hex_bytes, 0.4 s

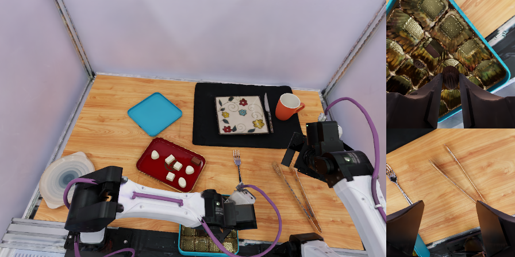R 353 657 316, 27 80 53, 90 -2 -44, 84. L 96 778 161, 27 93 24, 69 -1 -73, 27. Camera 847, 2 83 56, 100 -3 0

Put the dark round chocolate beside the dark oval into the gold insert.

8008008008008008000008047FC7FC8127F6817815
